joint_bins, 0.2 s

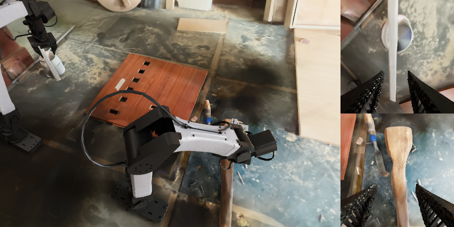R joints -51 97 65 -42 -27 -56, 285 -526 103, 51 9 -85, 16 -99 0, 80. L joints 12 114 108 -83 -12 -50, 366 417 167, -3 21 -98, 88 -46 -12, 51. Camera -117 -481 776, 54 27 -80, 43 -90 -1

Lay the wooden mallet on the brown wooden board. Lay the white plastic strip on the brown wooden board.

127 128 127 130 128 128 217 128 129 130 126 129 128 136
